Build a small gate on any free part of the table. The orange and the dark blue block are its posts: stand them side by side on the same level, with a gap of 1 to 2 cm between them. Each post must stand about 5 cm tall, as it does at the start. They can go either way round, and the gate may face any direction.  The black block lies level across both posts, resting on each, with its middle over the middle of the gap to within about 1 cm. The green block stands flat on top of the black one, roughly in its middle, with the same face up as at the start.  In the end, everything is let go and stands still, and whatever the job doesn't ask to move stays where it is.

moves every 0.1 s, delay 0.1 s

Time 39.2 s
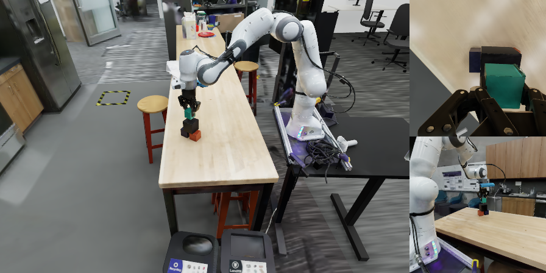C539 R478681520499600501581501442045e588569529

R502498498
R502499498
R502500498
hold
hold
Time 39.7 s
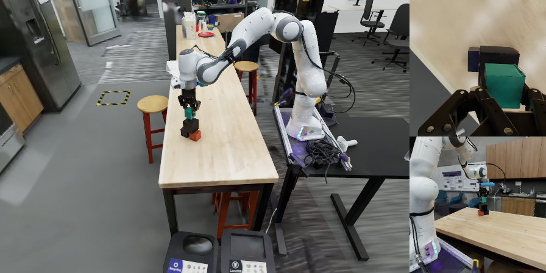C539 R478681519500600500582500443045e588569529

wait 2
R501505499
R500511497
R500516497500501500490
R500519497
R499519498
R498517498
R496514498
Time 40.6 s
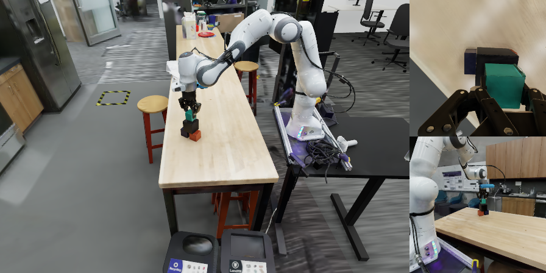C539 R479685519503600500582498443045e587570529

R496511499500501503490
R496509499500501503490
R496507499500501503490
R496506499500501503490
R496505499500501503490
